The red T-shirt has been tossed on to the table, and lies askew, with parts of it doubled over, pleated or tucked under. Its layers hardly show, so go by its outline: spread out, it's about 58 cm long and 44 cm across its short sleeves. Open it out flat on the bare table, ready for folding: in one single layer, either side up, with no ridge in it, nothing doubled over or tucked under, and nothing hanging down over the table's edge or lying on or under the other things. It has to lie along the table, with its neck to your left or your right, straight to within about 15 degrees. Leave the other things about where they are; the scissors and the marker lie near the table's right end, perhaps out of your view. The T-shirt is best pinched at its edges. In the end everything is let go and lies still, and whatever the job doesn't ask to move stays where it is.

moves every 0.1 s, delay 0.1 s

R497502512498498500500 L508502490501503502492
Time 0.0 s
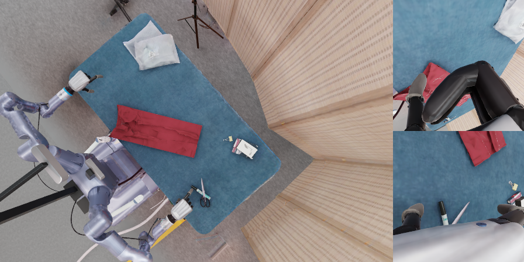C587 R480827176511581557564450558104e431758115 L349827337560580497564454562105e280757299

R494504524496497500500 L515503480502506504491
R490508542493494500490 L528507464503511507480
R488510553491492499490 L535509455504514509485
R485511560491491500488 L540511450504515509479
R485513560491492501494 L539513450504515510486
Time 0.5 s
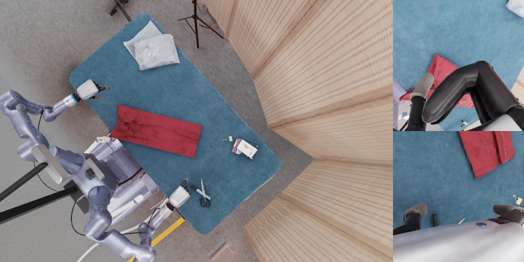C587 R476831193509588547557457570094e436759121 L360831323549587495578459548078e283757301

R485514560491492501491 L539515449503515510479
R485515559491492500493 L539516450503515510486
R484515558491491500490 L539517450503515509479
R483515559491491501494 L539518449503515509485
R484516559490492501491 L539518449503515510479
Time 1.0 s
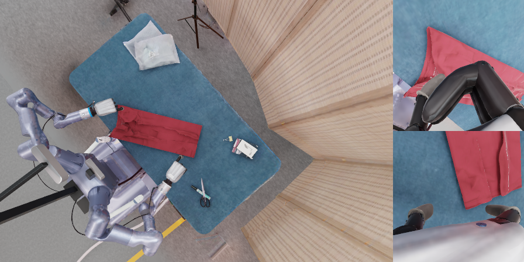C587 R469839223504595531546470584076e445763138 L378839299529595494594473522036e295763306

R484517559490492501493 L539518449503515510486
R484517557491492501495 L539519449502514509488
R484517557492492500500 L538521448502513508495
R484518556493493500500 L537523449502512507500
R483520556493494500500 L537526450501511507500
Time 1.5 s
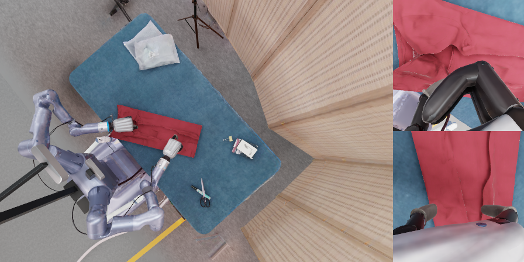C587 R462848251502599515533485593066e449766164 L397850276511599497599489497010e316774306

R485518548494495500500 L532524456501510507500
R485516541495495501500 L527521461502509506500
R491512529496496501500 L519515473502506504492
R492508521497497500500 L514510480500504502492
R496504510 L507505490
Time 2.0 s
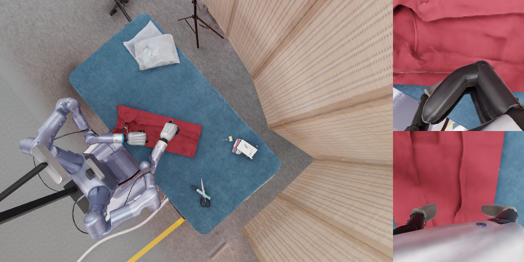C587 R457856272502600505526494596066e444769184 L410861258500600500598500482000e337781300

R497501503 L503501496
hold
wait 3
R500508500 L500506500
R499515501 L500513500
R497520500 L498517500
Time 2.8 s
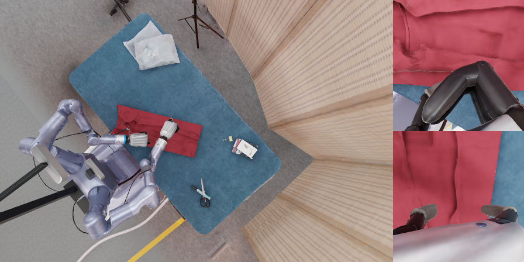C587 R457858273502600505525494597066e443771186 L411862257501600500598499482000e338783298

R497518500 L497516500
R499512499 L498511500
R499510499 L498509499
R499510500 L499508499
R498510500 L498508499
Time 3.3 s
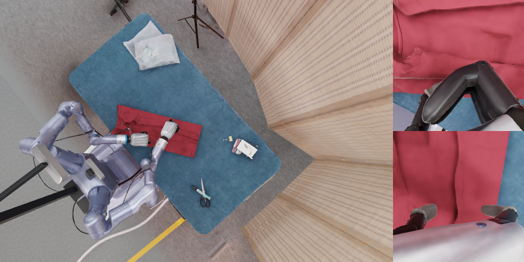C587 R456865273502600505525495597066e440776186 L411868258500600500598500482000e338786296

R499509500 L498507499
R499506499 L498506499
R499505499500500500478 L498505500
R499504500500501500478 L497506500
R499504500500501500473 L496506500
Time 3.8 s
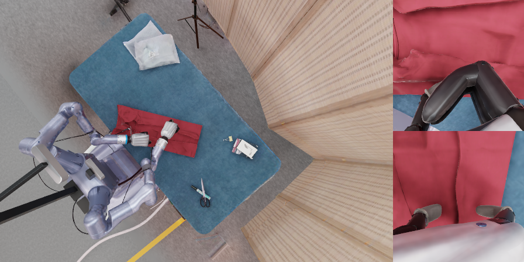C587 R456867273502600505526494597046e439779187 L411870257502600500598498482000e337787296

R499505500500500501482 L495507500
R498505499500500501473 L495508500
R499505499499500500482 L495508500
R498504499 L494508500
R498502499 L494508500
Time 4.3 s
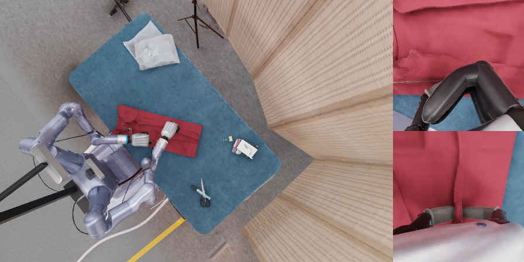C587 R457868273502600505526494596008e438780187 L412870257503600500598497482000e337788295

R498502499 L494508500
R498502499 L494508500
R498502500 L493508500
R498502500 L493508500
R498502499 L493508500
R498501499 L493508500
R498501500 L493508500
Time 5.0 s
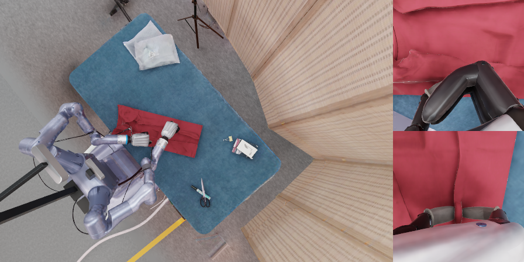C587 R457869273502600505526495596007e438780187 L412870257503600500598497482000e337788295

R498501500 L493508500
R498501500 L493508500
L493508500
L493508500
L493508500
L493508500
L493508500
L493508500
L493508500
L493508500
R500496499 L495506500500501503500
R500491498500501501497 L496504500500502503500
R504486490501508501497 L496504500500508503500
R508483482501514500497 L497504501500513502500
R512484475501519500497 L497504503501518502500
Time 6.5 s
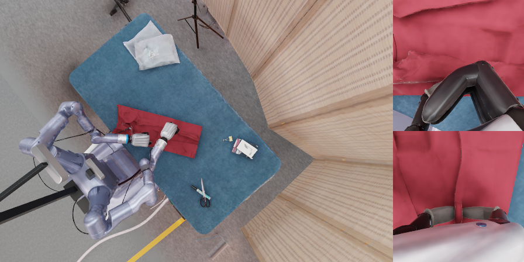C587 R456865271502600504531495595007e439778186 L412870257502600498597498475000e338785297

R514486472501521500497 L496504504502520502500
R514488470501522500497 L496504505503521501500
R514488469501523499497 L496505505503521501500
R512488469501523498497 L496505506504521501500
R510488468501523498497 L496505506504521500500
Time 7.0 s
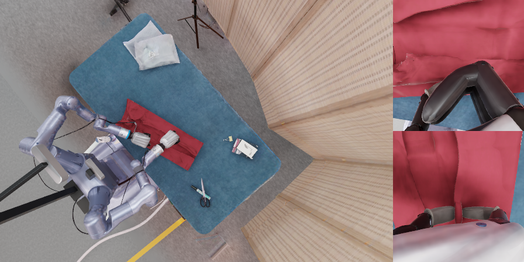C587 R458861257502600504561496579007e439778185 L412870256500600496583497445000e339776301

R509489472501519498497 L496505505504519500500
R508491477500516498497 L496504505504516500500
R509493487500510498497 L496504504503509501500
R509494494500505498497 L497505503503503501500
R509494497 L497505502
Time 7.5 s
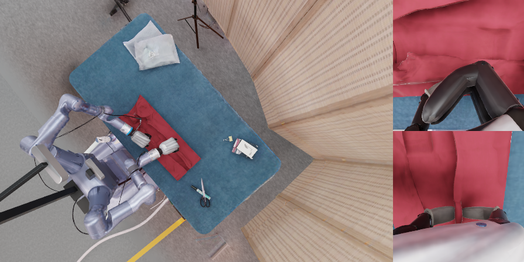C587 R458859247502600503577496563007e437782186 L412870257501600499568498427000e348771299

R509495498 L496504502
R509495498 L496504502
R509495498 L496504502
R507496498 L496504503
R506497498 L497504503
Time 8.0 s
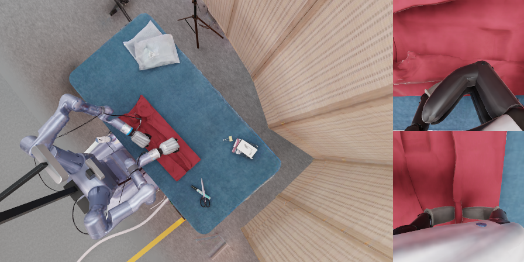C587 R459858247503600503578496562007e437782186 L412870257501600499568499426000e348771299

R503498499 L496504502
R502499499 L496504502
L497504502
L497504502
L497504502
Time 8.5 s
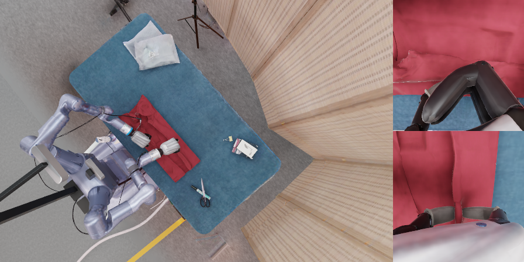C587 R460858246504600503578495562007e437782186 L412870257501600499568499426000e348771299

L497504502
L497504502
L497504502
L497504502
L497504502
L497503502
R504494505 L496504502
R509488509500499500497 L496504503
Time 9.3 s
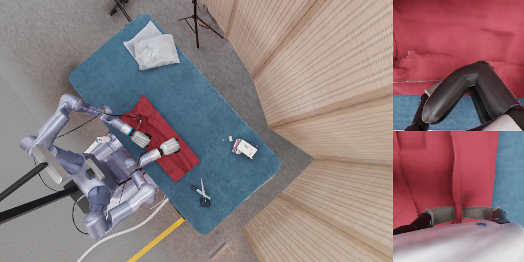C587 R460857246504600503579495562007e437781186 L412870257501600499568499426000e348771299

R518483517501498500497 L496505503
R524482522501497501497 L495505503
R529487527 L495505503
R530493529500497500497 L495505503
R528504528500497501497 L495505503
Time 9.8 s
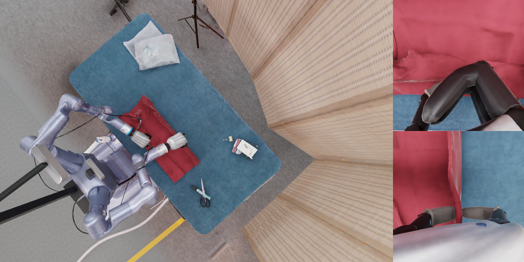C587 R472851256504600503577495564007e440775188 L412870257501600499568499426000e348771299

R528512528500497501497 L495505503
R523522524499497501497 L495505502
R521524520500498501497 L495505501
R507532514499497503497 L498501498
R498541509499497504497 L501498498
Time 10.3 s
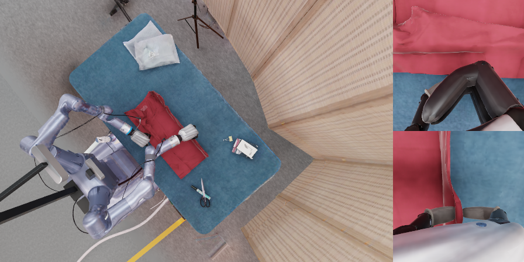C587 R488854267506600503574493566008e436776194 L411872258499600501568501427000e347771299

R496544507499497504497 L502498499
R495549506499497504497 L502498499
R493549504498498504497
R492549503498498505497e467528516
R491548502498498505497
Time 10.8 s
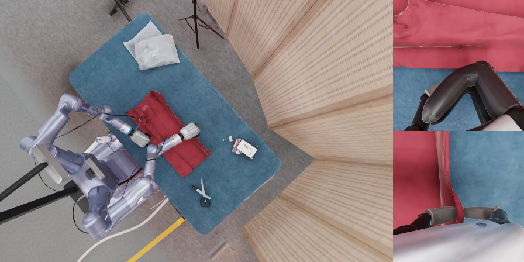C587 R490855270507600504574492567008e434777196 L411872258499600500568501427000e347771299

R489547500498498505497
R487547499498498505497
R500500500500500500496
R500500500500500500496
R503493501503502501496
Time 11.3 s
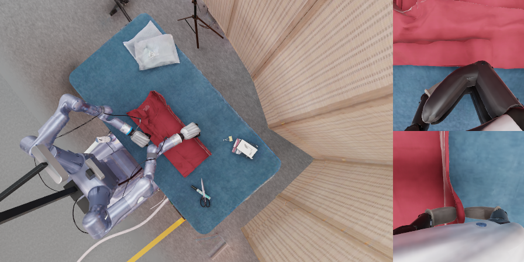C587 R491853269508600504574491567009e434777196 L411871258499600500568500426000e347771299

R501497500
R495499503
R498500501
R498501501
R499501502
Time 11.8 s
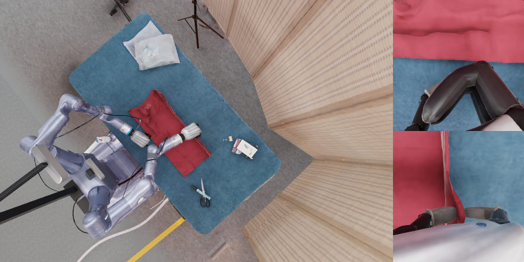C587 R492852269508600505575491566009e435776195 L411871258500600500568500426000e347771299

R498501502
R497501502
R497501502
hold
hold
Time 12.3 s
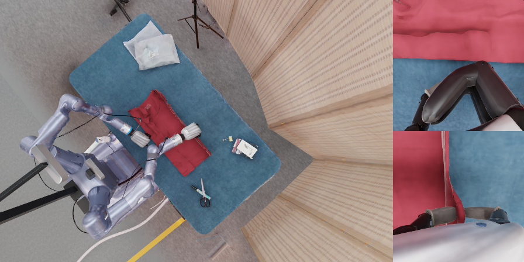C587 R492852269508600505575491566009e435776195 L411871258500600500568500426000e347771299

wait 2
R501498501500500500521 L500496500
R502497501500500500521 L500492500
R503493502500500500536 L502485502500497500500
R504491501500500500528 L504480504500494500500
R504486500500500502527 L512475510500489500500
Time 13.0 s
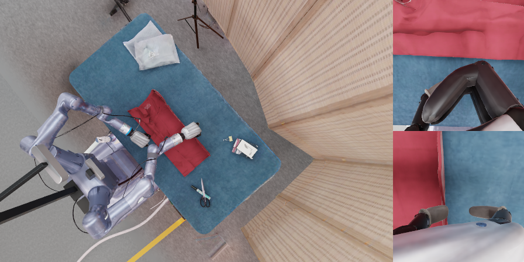C587 R492850270508600505575491566035e436774195 L412867258500600500569500428000e346768301

R503481499499500503517 L518474515500485501500
R504481497498500504512 L519480515499484501500
R503484496498500505507 L517489514499485501500
R502491497500500503505 L507497508498491502500
R501496499 L500500501498497502500
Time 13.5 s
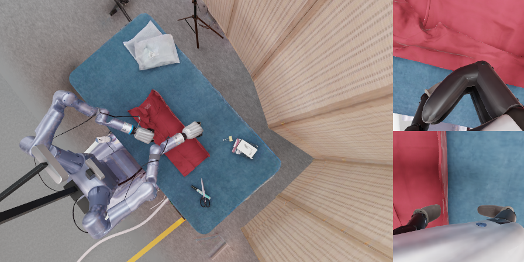C587 R493842269502600503575497567055e440767193 L421856264501600500584499446000e342764304

L497503500
R502500498 L499502500
R502500498
R502500498
hold
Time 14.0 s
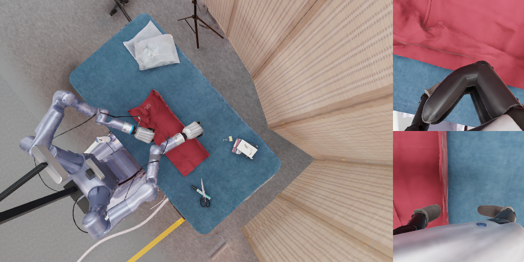C587 R493842269501600503574497567055e441767192 L421857264500600500584500446000e342764304

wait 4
R494500495499497500494 L512500504500494500500
R487500490499493500494 L524500508500489500500
R479500482499490501480 L539500510498483499500
R473500476499488501482 L548502512499479499500
R471505473499487500477 L551507511498480500500
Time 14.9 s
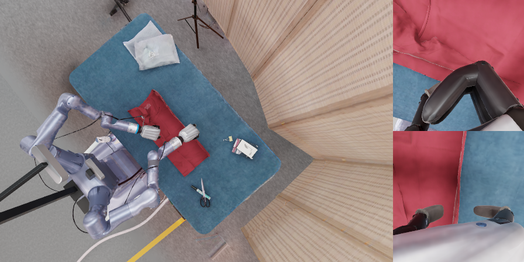C587 R485842264500600502566498575040e445765185 L432858269500600501593501463000e348766300

R472510473499486500485 L548512509498483500500
R473519476499485500484 L537520507499486500500
R475526479499486500491 L528525502500489500500
R480529485499489501491 L515525498499493500500
R484527491499491501500 L506520496499497500500
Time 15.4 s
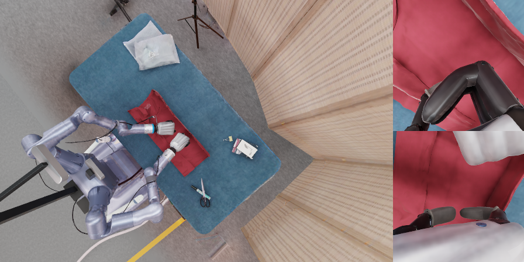C587 R472851253499600501547499588003e449767169 L451866275500600500599500489000e362775285

R491519496500494500500 L501517497
R494513498500497500500 L500514500
R498508500 L499511500
R498506500500498501500 L499509500
R498503500 L498507499
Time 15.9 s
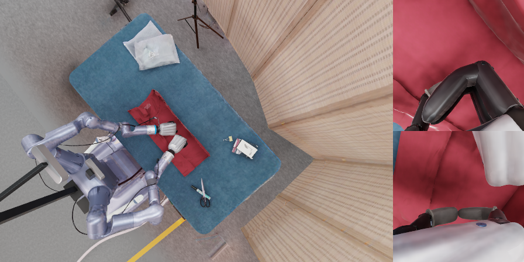C587 R469858251499600501540500592000e447773165 L453873274501600500600499490000e362782279

L496505499
L496505498
L496504499
L496504498
L496504499
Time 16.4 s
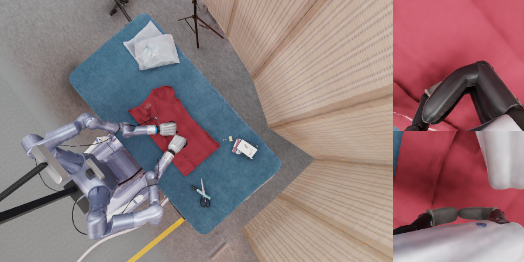C587 R469858251499600501539500592000e447773164 L453873274501600501600499490000e362783279

L496504499
L496504499
L496504498
L496504499
L496504499
L496504499
L496504499
R504498493499504500514 L496504499
R507496485498507501510 L496504498
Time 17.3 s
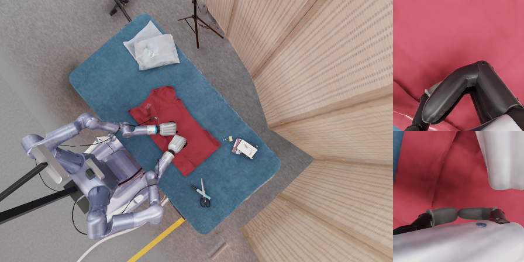C587 R469858250498600500540500592000e447773164 L453873274501600501600499490000e362783279

R513495473497511501527 L496504498
R516496464496514502523 L496505499
R519500458495517503532 L496505499
R519503457495517503523 L496504498
R517508462495514503522 L496504498
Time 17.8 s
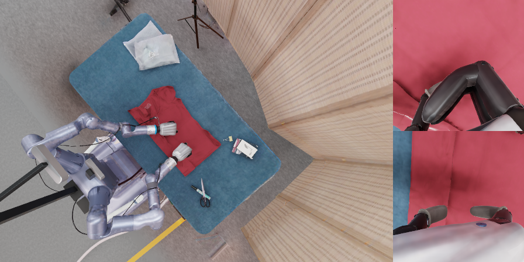C587 R476857235494600495559507581037e449768161 L453873274501600501600499490000e362783279

R514510467495512503514 L496504499
R510509476497509503513 L496504499
R507507482498506502509 L496504498
R503505491499503501506 L496504498
R500503497 L496504499
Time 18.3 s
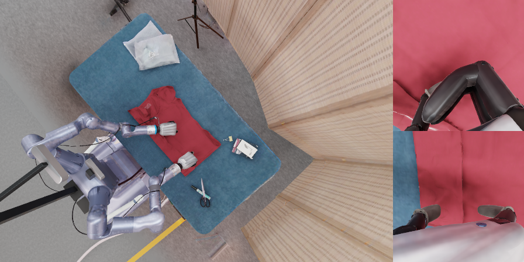C587 R482860223489599491571514569055e449767158 L453873274501600501600499490000e362783279

R499502499 L496504499
R499501499 L496504498
R499501499 L496504498
L497504499
L497504499
L497504498
L497504498
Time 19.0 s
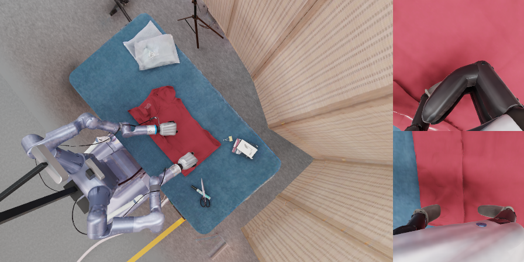C587 R482861222489599491571514569056e449767158 L453873274501600500600499491000e362783279

L497504498
L497504498
L497504498
L497504498
R499507500 L496504498
R499513500 L496505498
R499512500 L496505498
R499509501 L496505498
R500508501 L495505498
R500508500 L495506498
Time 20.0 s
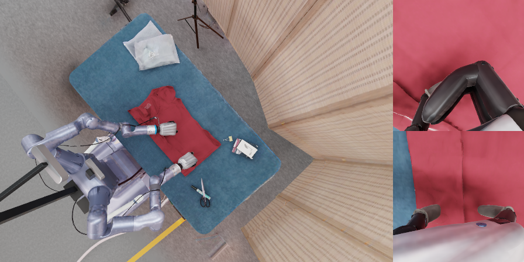C587 R481865222489599491571514569056e448771159 L453873274501600500600499490000e362783278

R500507500 L495506498
R500504500 L495506498
R500503501500499500482 L495506498
R501503500500499499482 L495506498
R500503500500500499472 L495506498
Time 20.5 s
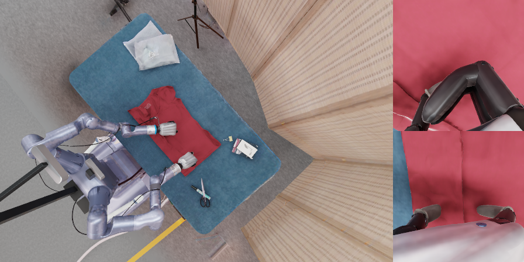C587 R481868222489599491571514569042e447773159 L453873274501600501600499490000e362783278

R500503500500500500482 L495505498
R501503500500500500474 L495505498
R501503500500500500482 L495506498
L495506498
L495506498
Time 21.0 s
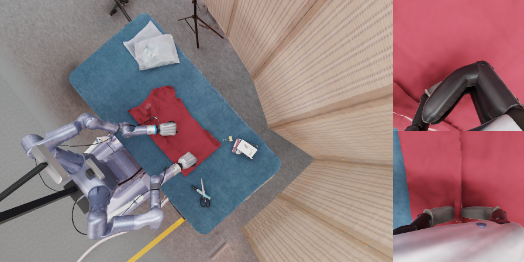C587 R481870222489599491571514569009e447774159 L453873274502600501600498491000e362783278

L495506498
L495506498
L495505498
L495505498
L495506498
L495506498
L495506498
L496506498
L496506498
L495505498
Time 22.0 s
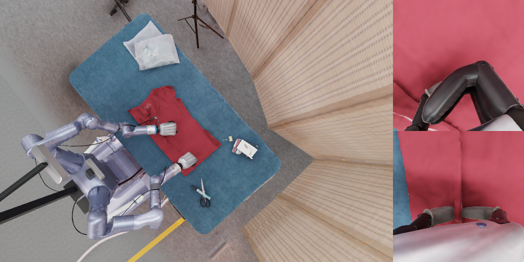C587 R481870222489599491571514569009e447774159 L453873274502600500600498491000e362783278

L495505498
L495505498
R500492499 L495505498
R499485499 L495505498
R497475496500501499496 L496505498
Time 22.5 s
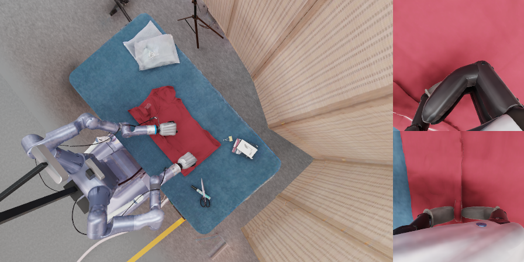C587 R481868222488599491570514570009e447773158 L453873274502600501600498490000e362783278

R495469493 L496506498
R490470489500502499496 L495506498
R486472486 L495505498
R482477482502502498496 L495505498
R480481481503502497496 L495505498
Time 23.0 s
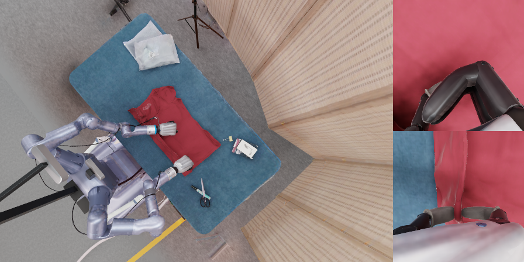C587 R474853216491599492572512568009e449765153 L453873274502600501600498490000e362783278

R477488479503502497496 L496505498
R477492479502501498496 L496505498
R476499479502501498496 L495506498
R477503480503501497496 L495506498
R480507483 L495505498
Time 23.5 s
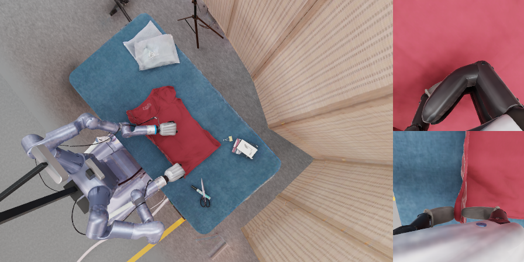C587 R463850206495600497574505567009e446769145 L453873274502600500600498491000e362783278

R485508487501501499496 L495505498
R492505493 L496506498
R496503497 L496506498
L495505498
L495505498
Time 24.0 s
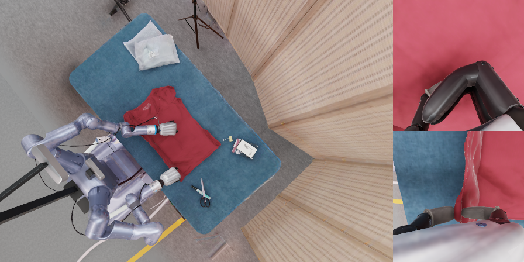C587 R459852203497600499575503566009e444774142 L453873274502600500600498491000e362783278

L495505498
L496505498
L496505498
L495505498
L495506498
L496505498
L496505498
L496506498
L495506498
R495504497 L495505498
